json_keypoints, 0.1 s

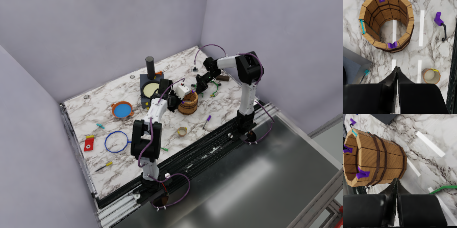R 340 -209 61, 14 85 -50, 64 -47 -61, 0. L 277 -24 122, 8 -72 -69, -100 -9 -2, 0. Camera -183 311 940, 45 -29 -85, -54 -84 0
{"right": {"points": [322.9, -311.3, 121.3, 333.9, -204.3, 67.3, 346.7, -213.6, 55.1]}, "left": {"points": [267.3, 62.3, 205.1, 266.8, -24.4, 121.6, 286.7, -22.6, 122.1]}}

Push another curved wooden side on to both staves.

{"right": {"points": [323.1, -311.4, 121.4, 334.1, -204.3, 67.4, 346.9, -213.6, 55.2]}, "left": {"points": [269.4, 49.2, 169.5, 271.4, -37.0, 85.4, 291.2, -34.3, 85.5]}}
